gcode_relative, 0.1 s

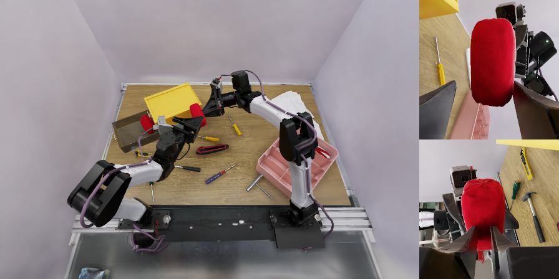R 388 68 209, -12 98 -18, 20 -16 -97, 16. L 351 88 191, 93 -37 -4, -4 -20 98, 72. Camera -111 44 854, 50 -1 -87, -1 -100 0

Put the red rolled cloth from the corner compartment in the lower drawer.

T1 G91 G1 X-1.1 Y-0.3 Z-1.0 A0.0 B0.2 C0.1 S0.0
T2 G91 G1 X-0.2 Y-0.2 Z0.6 A0.0 B0.0 C0.0 S31.7
